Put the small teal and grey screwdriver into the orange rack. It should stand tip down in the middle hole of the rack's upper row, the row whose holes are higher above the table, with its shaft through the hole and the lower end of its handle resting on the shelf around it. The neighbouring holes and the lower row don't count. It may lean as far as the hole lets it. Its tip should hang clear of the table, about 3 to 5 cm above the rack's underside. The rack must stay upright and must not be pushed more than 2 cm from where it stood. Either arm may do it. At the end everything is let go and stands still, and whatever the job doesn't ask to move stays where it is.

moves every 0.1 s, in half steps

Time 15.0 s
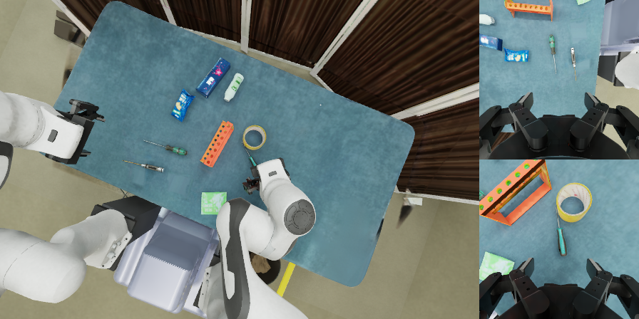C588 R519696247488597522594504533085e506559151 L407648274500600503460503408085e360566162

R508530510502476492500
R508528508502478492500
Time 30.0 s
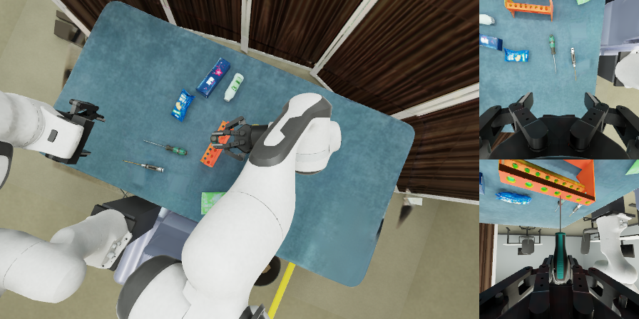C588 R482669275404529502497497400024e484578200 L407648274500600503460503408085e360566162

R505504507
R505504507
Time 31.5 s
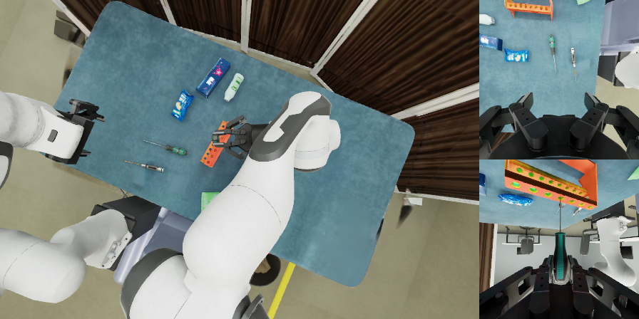C588 R482671276404529501498499400024e484580203 L407648274500600503460503408085e360566162

R500512500
R498516500
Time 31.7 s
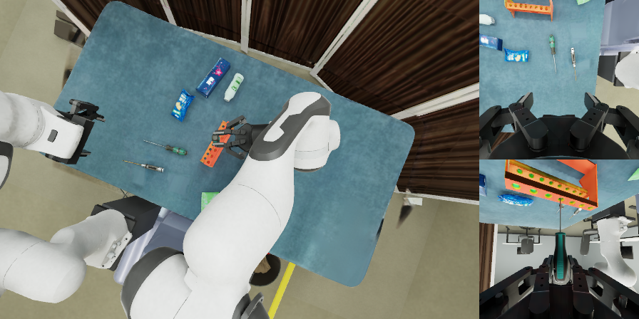C588 R483672276404529502498499400024e484580203 L407648274500600503460503408085e360566162

R498520498
R498520498
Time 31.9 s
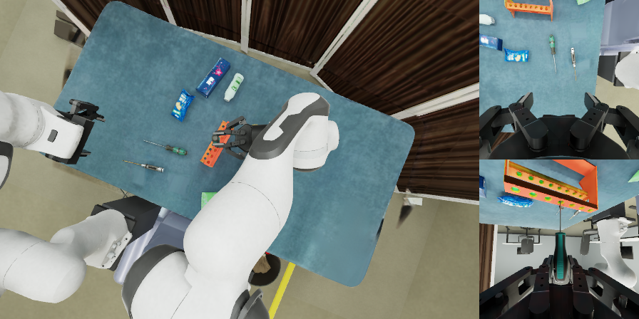C588 R482674276404529502498499400024e484581204 L407648274500600503460503408085e360566162

R500520500
R500520500
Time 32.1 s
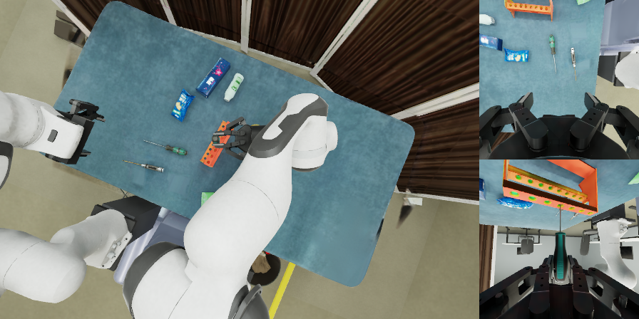C588 R482675275404529501498499400024e483582204 L407648274500600503460503408085e360566162

R500520500
R500520500
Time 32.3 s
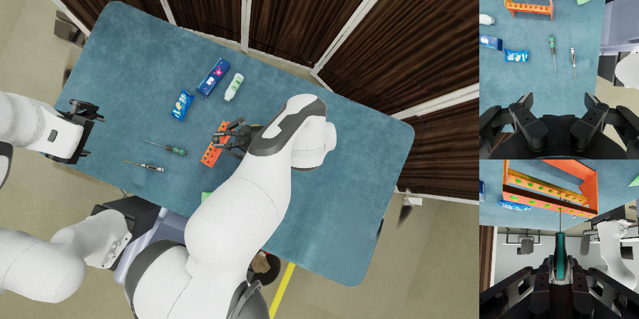C588 R482677275404529502498499400024e483583205 L407648274500600503460503408085e360566162

R500516500
R500514500
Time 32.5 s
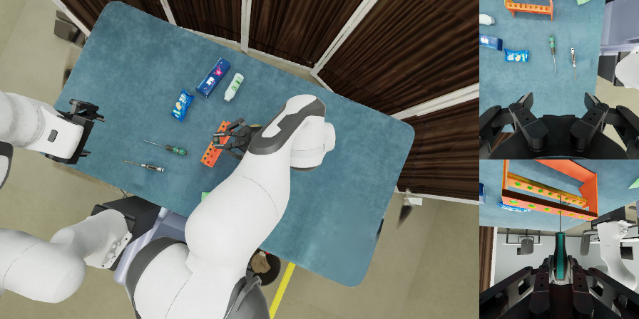C588 R482678275404529501498499400024e483583206 L407648274500600503460503408085e360566162

R502514500
R502516500
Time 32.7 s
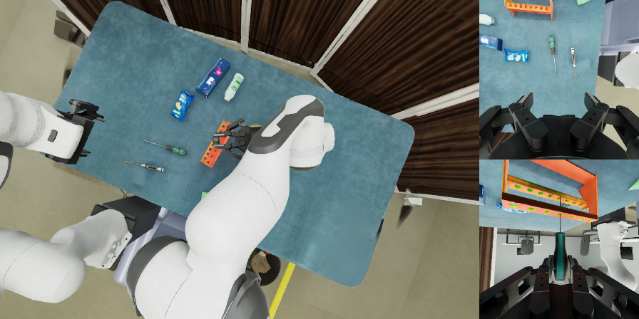C588 R482679275404529501498499400024e483584206 L407648274500600503460503408085e360566162

R500518500
R500520500e507506506
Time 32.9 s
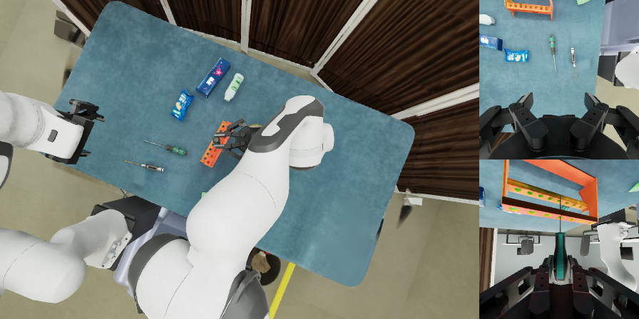C588 R482681275404529501498499400024e483585207 L407648274500600503460503408085e360566162

R500520502e507506506
R500520502
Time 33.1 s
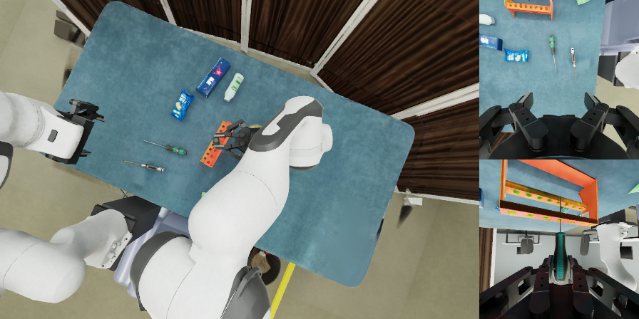C588 R482682275404528501498498400024e484585208 L407648274500600503460503408085e360566162

R502520502
R502522502
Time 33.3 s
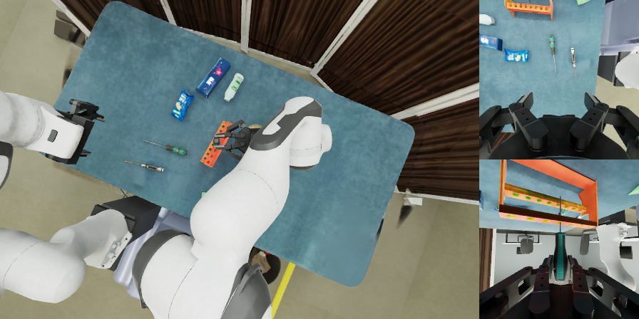C588 R482683275404528501498498400024e484586209 L407648274500600503460503408085e360566162

R501522504
R501520504
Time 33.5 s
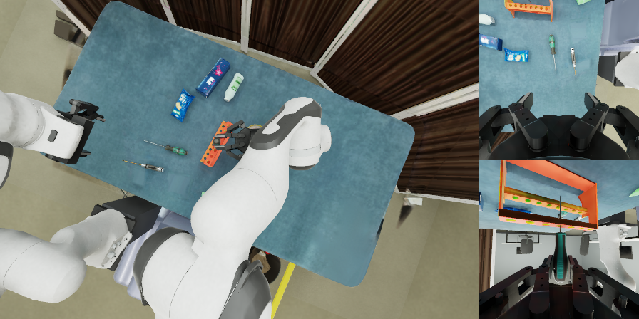C588 R482685275404528501498498400024e484587209 L407648274500600503460503408085e360566162

R501518504
R501516504
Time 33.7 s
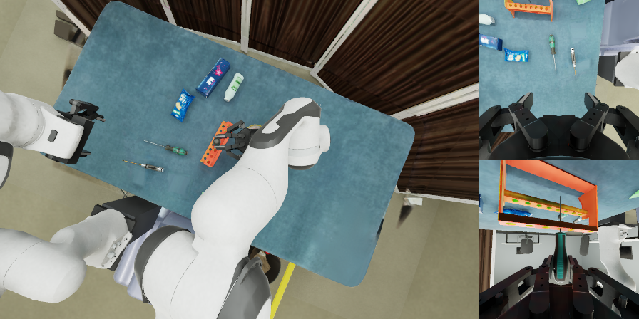C588 R482686275404528501499498400024e484588210 L407648274500600503460503408085e360566162

R501512504
R501508504
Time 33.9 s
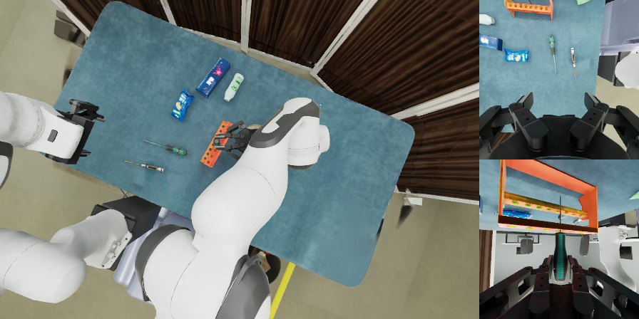C588 R482687275404528501499498400024e484588210 L407648274500600503460503408085e360566162

R501506504
R502504502
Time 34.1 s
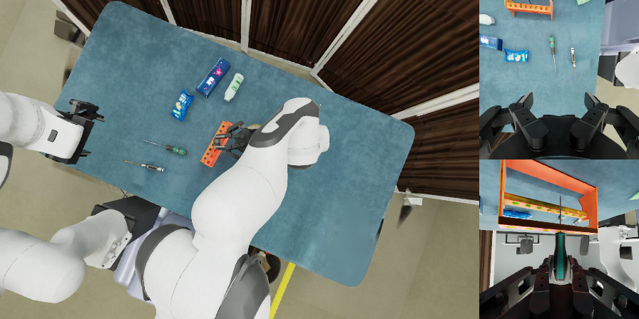C588 R482687275404528501499498400024e484588210 L407648274500600503460503408085e360566162

R502504502
hold
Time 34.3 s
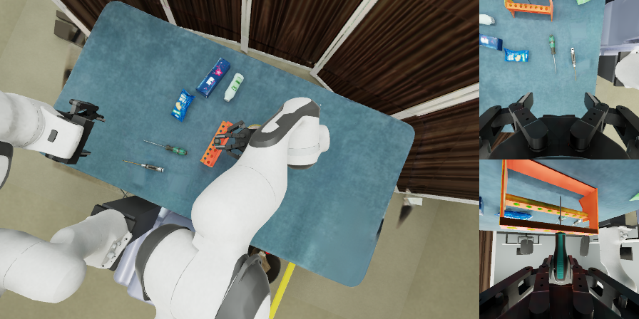C588 R482687275404528501498499400024e484588210 L407648274500600503460503408085e360566162

hold
hold
hold
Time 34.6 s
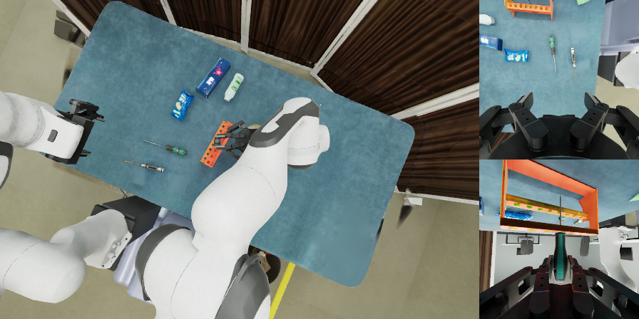C588 R482687275404528501498499400024e484588210 L407648274500600503460503408085e360566162

R500500500500502498518
R500500500500502498518
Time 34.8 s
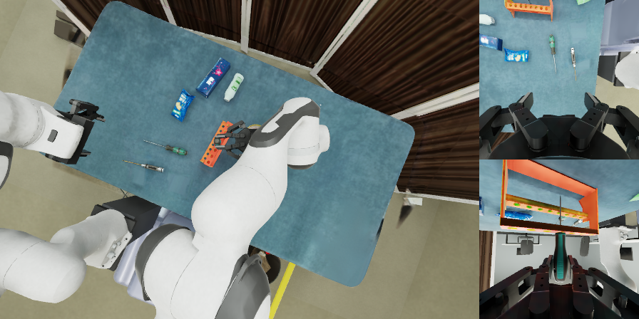C588 R483687276404529501498499400028e484588210 L407648274500600503460503408085e360566162

R500500500500502498518
R496496499500500500511
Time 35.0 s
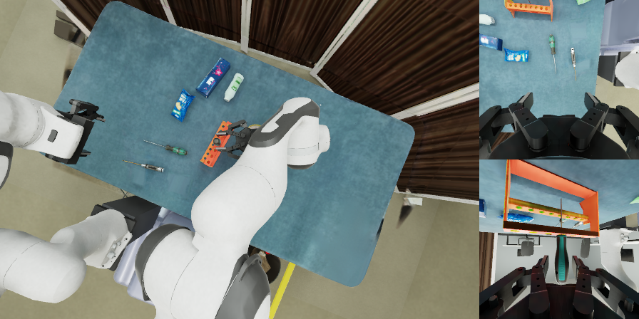C588 R483688276405530502498499400041e484588210 L407648274500600503460503408085e360566162

R497492497
R497492497
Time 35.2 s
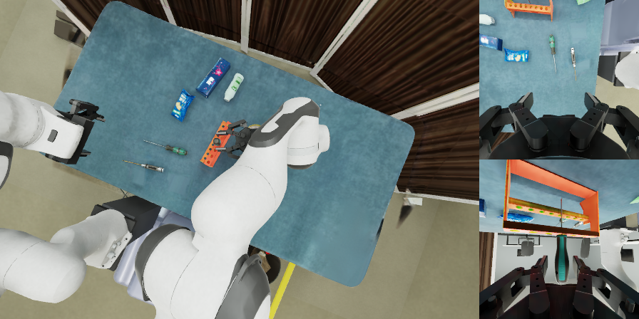C588 R483688276405530502498499400042e484588210 L407648274500600503460503408085e360566162

R497494497
R497494495
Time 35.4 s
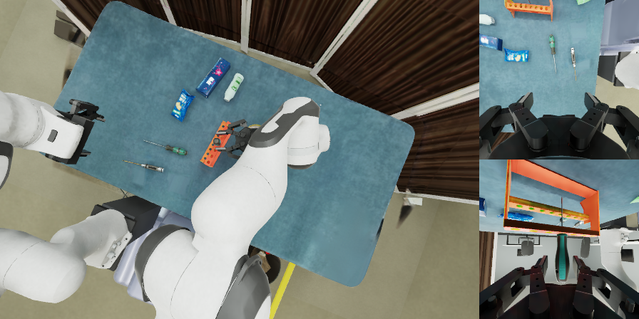C588 R483687276405530502498499400042e484588210 L407648274500600503460503408085e360566162

R497496495
R497498495
